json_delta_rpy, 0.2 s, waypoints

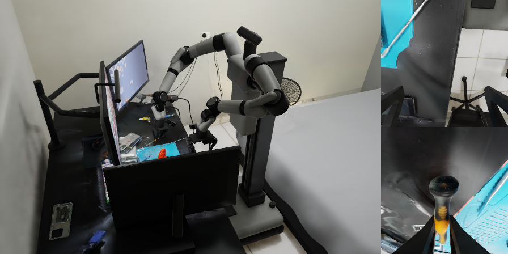R 453 -124 23, 23 11 -97, -38 93 1, 15. L 310 187 135, 1 1 -100, -100 -3 -1, 89. Camera 765 1258 1070, -29 -77 -56, -94 35 0

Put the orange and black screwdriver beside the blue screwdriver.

{"right": {"position": {"x": 0.1, "y": -3.9, "z": 13.9}, "rotation": {"roll": -0.9, "pitch": 0.1, "yaw": -0.4}, "grip": 0.00}}
